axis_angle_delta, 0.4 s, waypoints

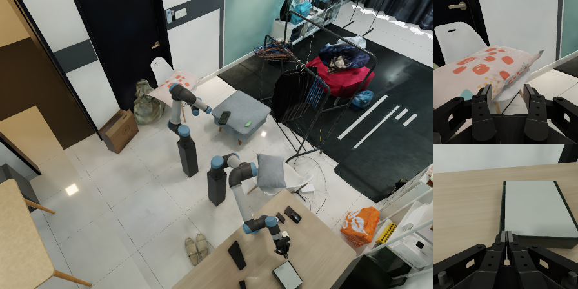R -168 -1181 832, -14 -77 -62, -98 18 0, 1. L 389 633 700, 46 85 -25, 85 -50 -17, 43. Camera -817 -1176 2728, 39 45 -80, 75 -66 0

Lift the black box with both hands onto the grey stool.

right position: -3.3 -4.4 0.3; rotation: -0.83 0.15 -0.54 2.8; gripper: 0.1
left position: 0.0 0.0 0.0; gripper: 4.3
